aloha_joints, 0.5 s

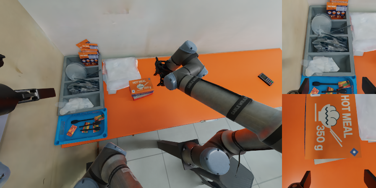R joints -68 -103 -110 -51 108 -70, 531 -144 149, -2 34 -94, 100 4 0, 88. L joints -43 -54 -110 -85 71 41, 373 379 435, 47 3 -88, 3 -100 -2, 87. Camera 190 88 777, 37 -15 -92, -18 -98 9
[-0.758, -0.934, -1.921, -1.481, 1.242, 0.719, 1.00, -1.191, -1.789, -1.912, -0.899, 1.893, -1.221, 1.00]

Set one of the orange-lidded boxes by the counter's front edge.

[-0.778, -0.955, -1.919, -1.473, 1.243, 0.736, 1.00, -1.189, -1.795, -1.910, -0.897, 1.896, -1.234, 1.00]
